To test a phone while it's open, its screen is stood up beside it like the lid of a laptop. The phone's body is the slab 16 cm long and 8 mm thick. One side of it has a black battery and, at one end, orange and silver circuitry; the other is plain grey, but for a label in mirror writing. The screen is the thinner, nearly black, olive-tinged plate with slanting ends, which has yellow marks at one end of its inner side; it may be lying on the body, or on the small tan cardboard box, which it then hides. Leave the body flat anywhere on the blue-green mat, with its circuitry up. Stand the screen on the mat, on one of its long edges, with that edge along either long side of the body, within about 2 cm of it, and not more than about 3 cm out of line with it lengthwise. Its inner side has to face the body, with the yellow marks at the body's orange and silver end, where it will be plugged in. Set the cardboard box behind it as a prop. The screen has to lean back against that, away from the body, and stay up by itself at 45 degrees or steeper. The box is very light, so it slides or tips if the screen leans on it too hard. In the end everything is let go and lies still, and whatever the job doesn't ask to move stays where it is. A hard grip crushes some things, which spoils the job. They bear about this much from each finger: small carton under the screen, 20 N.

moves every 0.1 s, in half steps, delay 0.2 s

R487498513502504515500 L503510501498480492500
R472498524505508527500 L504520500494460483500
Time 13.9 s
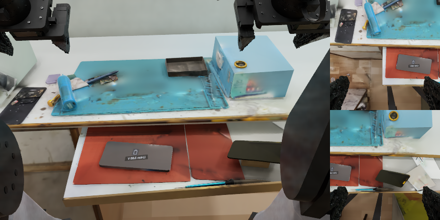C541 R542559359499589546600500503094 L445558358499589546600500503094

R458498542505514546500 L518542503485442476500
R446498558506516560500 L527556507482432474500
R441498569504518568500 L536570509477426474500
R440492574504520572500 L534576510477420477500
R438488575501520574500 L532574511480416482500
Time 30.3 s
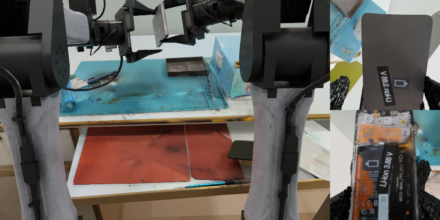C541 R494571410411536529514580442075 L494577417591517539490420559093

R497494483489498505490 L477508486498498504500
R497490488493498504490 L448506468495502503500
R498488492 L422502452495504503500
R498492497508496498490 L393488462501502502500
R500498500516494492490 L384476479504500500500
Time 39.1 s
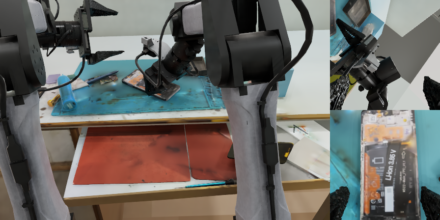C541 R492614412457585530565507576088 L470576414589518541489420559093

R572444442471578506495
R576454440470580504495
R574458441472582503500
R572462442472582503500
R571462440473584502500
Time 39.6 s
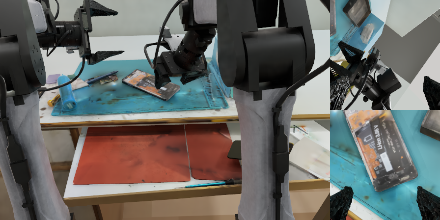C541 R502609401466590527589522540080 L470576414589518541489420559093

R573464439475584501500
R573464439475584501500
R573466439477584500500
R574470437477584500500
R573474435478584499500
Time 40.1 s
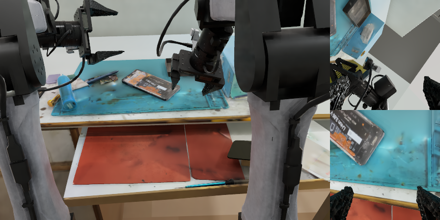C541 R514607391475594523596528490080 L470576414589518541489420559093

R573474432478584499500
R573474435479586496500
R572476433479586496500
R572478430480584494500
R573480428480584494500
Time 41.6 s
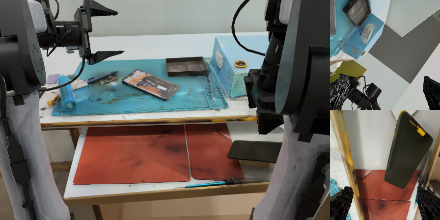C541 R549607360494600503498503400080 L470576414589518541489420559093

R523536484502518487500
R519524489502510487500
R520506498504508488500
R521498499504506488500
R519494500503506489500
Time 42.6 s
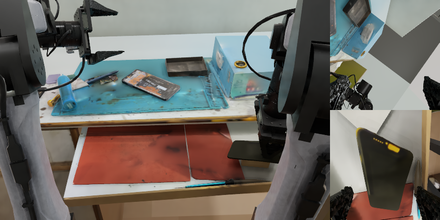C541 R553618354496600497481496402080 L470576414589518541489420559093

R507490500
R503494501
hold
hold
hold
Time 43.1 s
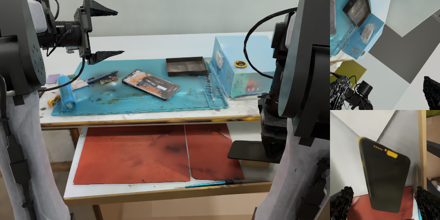C541 R554616354499600499480499402080 L470576414589518541489420559093

R502506503502500499500
R504512507504498500500
R505522504
R505530501
R503532501500498500500
R500532500
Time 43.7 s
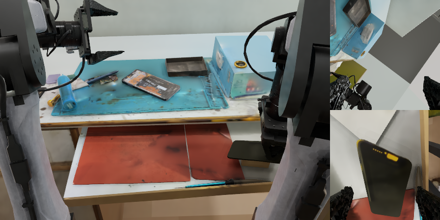C541 R555619353500600499479499402080 L470576414589518541489420559093

R500526500
R498524497497498502500
R500516500
R499512503
R498512501497498502495
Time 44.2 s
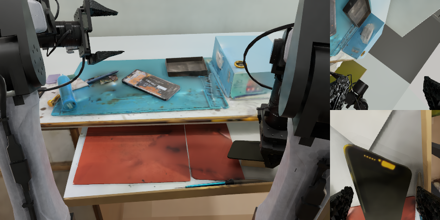C541 R555622352500600500479500402080 L470576414589518541489420559093

R500512500497498502495
R499512498497498502492
R499512498497498502492
R497512499495498503492
R496510498495498503492
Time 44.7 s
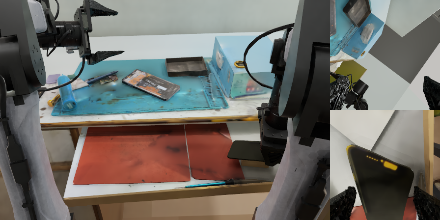C541 R555622353500600501479501402071 L470576414589518541489420559093

R497506499497498502492
R498500501500498500492
R498498501500498500492
R498498501500498500495
R498498501500498500495
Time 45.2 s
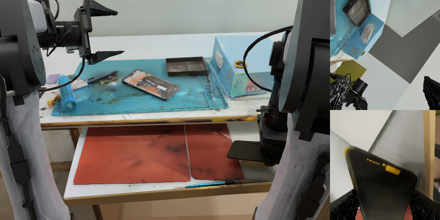C541 R555624352500600498479498402061 L470576414589518541489420559093

R498498501500498500506
hold
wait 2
R495486484493500504500 L499502491504500507495
R490474468487500506500 L500506481509500511495
R485430467485498507500 L505510462511502519495
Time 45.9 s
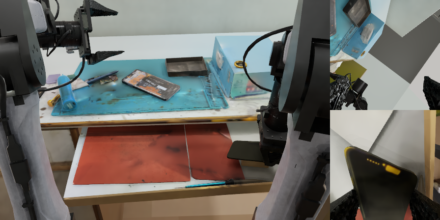C541 R555624352500600498480498402061 L470576414589518541489420559093

R481388469486496508500 L508508444514504527495
R469366507507476512500 L511488426521506534495
R451366532525458518500 L513472410527510537495
R424404525527442526500 L515472402528514539495
R400438516524430532500 L516480399527516540495
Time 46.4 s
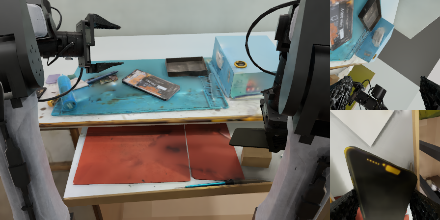C541 R554611354498600497485497401061 L471581407587527541500416555084

R389462506521424534500 L515490397523520542495
R390464511525424534500 L515494393520522541495
R390462515531424535500 L515494390521526543495
R391458517535424535500 L517494385519528542495
R390458520538424535500 L518494384519534542495
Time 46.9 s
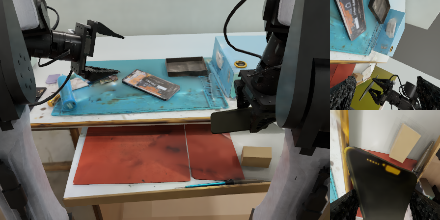C541 R539603359482598506527511404061 L473579391583541538526411539076

R390458522541424533500 L521494380518536541495
R390458527545426536500 L522496379517540539495
R391458533548426536500 L521496377514542538495
R394458537551428537500 L520494387515544536495
R392460538552428539500 L520496394514544534495
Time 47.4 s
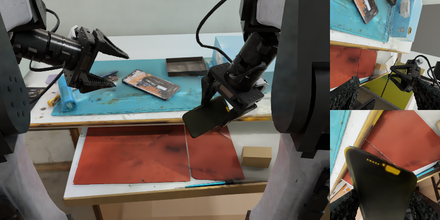C541 R521600361461592508562532429061 L475579374577556530553417519068

R393462539552430539500 L527504413511536526495
R394464541550432540500 L536510429508528521495
R404464539545442536500 L538514447503520512495
R416464535541450533500 L534514460501514506495
R433466529534464529500 L523508472502508503495
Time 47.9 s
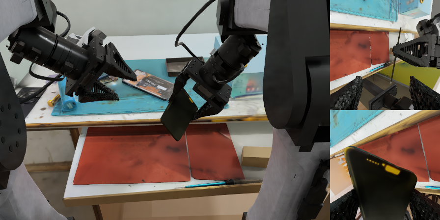C541 R504598364443582505577556468061 L480581360572567519568427499059

R446468526526472524500 L517504478502506503495
R458468523520482521500 L511492487505502501495
R469470521516488518500 L506488491505500501495
R475472517514492515500 L504486491505500501495
R477472516511494514500 L504486491505500501495
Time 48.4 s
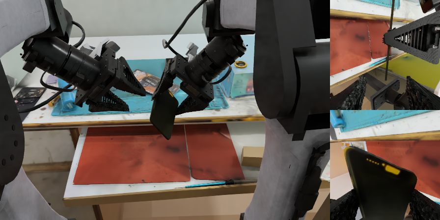C541 R496597367435576503575565490061 L484584356571569514570428497050

R477474516511496514500 L504486491505500501495
R477474516511496514500 L504486491504500500495
R479478512510496513500 L504488491503500501495
R486484508505496509500 L503494493500500500495
R491490505503498505500 L502498496497500499495
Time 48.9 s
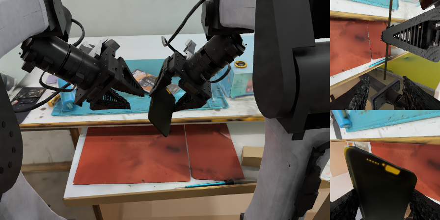C541 R495595368432574504573568493061 L484583356571569515570429495042

R497496502
hold
hold
R502504499
R502504499
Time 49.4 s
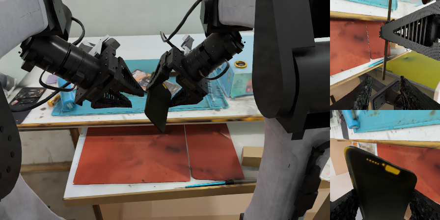C541 R493593369430571505571570496061 L485583356571569516570429495037

R502504499
R502504499
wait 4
L501504506504502502495
L505508511509504504495
L511516514509506504500
L517524516509508504500
L519530519508506505500
L519534519507504503500
L518534517
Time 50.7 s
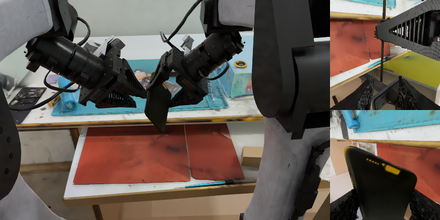C541 R493594369430571505571570495061 L487584355571569514570429492033

L516532514504500502500
L512524512
L507518512504500502500
L503514512
L500512512
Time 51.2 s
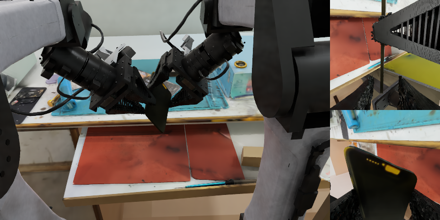C541 R493594369430571505571570495061 L491588355571570512571430491033

L500512512504500500495
L500512512504500500495
L501512509503500501490
L500506507503500501490
L500502504503500501490
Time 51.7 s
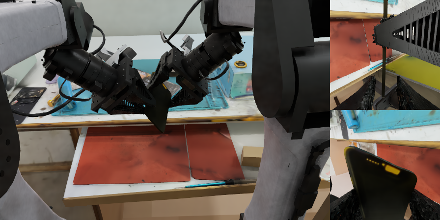C541 R493594369430571505571570495061 L491589356571570513571430490026

L501502502500500500490
L500502500500500500491
L501502497500500500493
L501500497500500500495
L499500498500500500495
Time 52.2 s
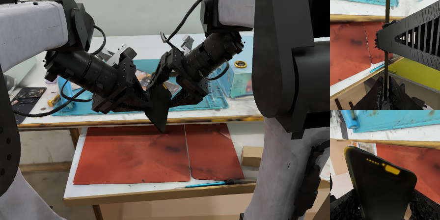C541 R493594369430571505571570495061 L491589357570570514571430489008

hold
hold
hold
L499498498500500500505
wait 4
R501500497500500500524
R502500499500500500524
R500500500500500500514
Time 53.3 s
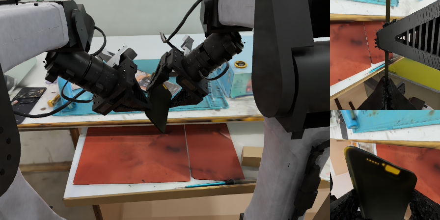C541 R493594369430571505571570495065 L491590357570570514571430489003

hold
R500500500
hold
R510492485496498500500
R518484472493494500500
R543468479507486496500
R565450491521478492500
R582456497542466484495 L491500501496494505500
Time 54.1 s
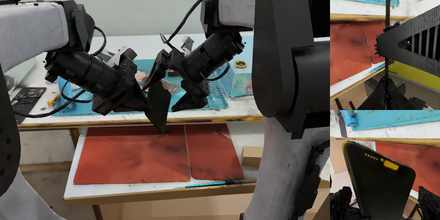C541 R494594367430572503572570496084 L491590357570570514571431489004

R588476491554456477495 L481504500492488510500
R588506472554444470492 L450502507480472521500
R589512465556438466492 L422498514473456533500
R588514456554434465492 L394480537474438539500
R589516453553432463492 L380470552478430541500
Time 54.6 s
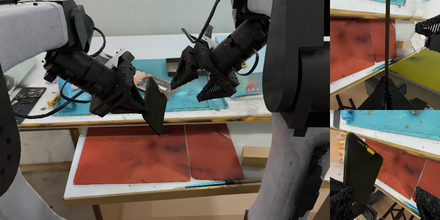C541 R510591369437577509576559526075 L488591357566574514575434497004

R587516454547428462492 L373474556478424541500
R587518454544426461492 L369482554478420541500
R586518457539424464492 L368488552481416542500
R587518454535422465492 L367490550484414540500
R586518457532420464492 L370494548488416538500
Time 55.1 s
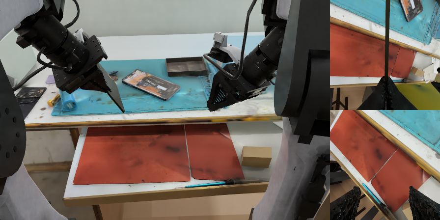C541 R527597364450586512567530568060 L467585367538588529582454535004

R585520455528418465494 L374498546491420536500
R584536465524428467500 L396496540494434529500
R584550477522438470500 L414492536497448525500
R559568481514456480500 L438490528500464519500
R538576486506470487500 L453490524502474515500
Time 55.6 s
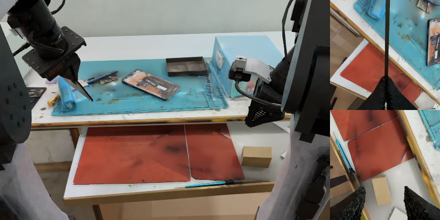C541 R545604358464592511533501595050 L447584375507595531565472571004

R517566485499482494500 L464494515502482511500
R509548488496490498500 L469494514501486509500
R510524494 L473494514502488508500
R510512497 L474494516502490508500
R510506497 L476494515502490508500
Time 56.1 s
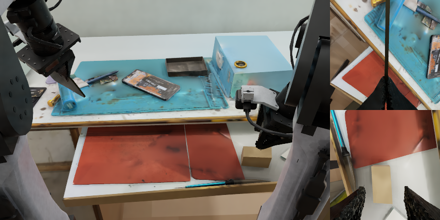C541 R548614355465593508521499598050 L444584377502595532561474575004

R506506494 L476494515501490509500
R508506493 L479496512501492506500
R506506491 L486498508500494504500
R505506492 L492498502
R501504495 L497498502
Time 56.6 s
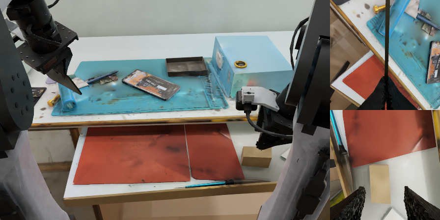C541 R549615356466594509520498598050 L441583378498595532559475577004

R500502496
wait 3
R499508503502496499500
R501518506507492496500
R499536505505490497500
R496546505505490497500
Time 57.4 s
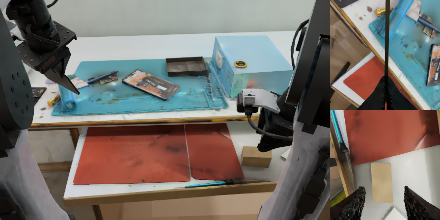C541 R549616355466594507519499598050 L440583378497595532558476578004

R496548505503494498500
R498544504503496498500
R497530507503496498500
R498520508502498499500
R498508508503498498495
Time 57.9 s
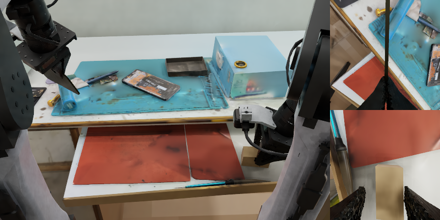C541 R548625352465594505517501599050 L440583378497595532558476578004

R498504508503498498495
R497500507502498499495
R498498508502498499495
R497498507502498499495
R498498508502498499495
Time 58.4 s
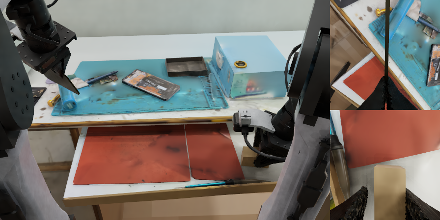C541 R548627353466594505517501599043 L440583378497595532558476578004

R498498508502498499495
R500498507502498499495
R500498507502500499495
R501498506502500499495
R501498506502500499495
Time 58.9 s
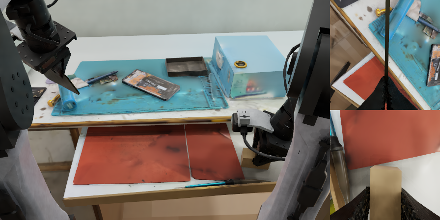C541 R548627353466594504516501599034 L440583378497595532558476578004

R502498503
R502498503
R502498503
R502498503
R502498503
R502498503
R502498503
hold
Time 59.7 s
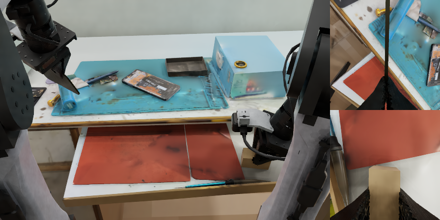C541 R548627353466594505515501599031 L440583378497595532558476578004

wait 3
R492484486495500503500
R486468473488500507500
R485434472488500507500
R483404468488500507500
R486382485492512502500
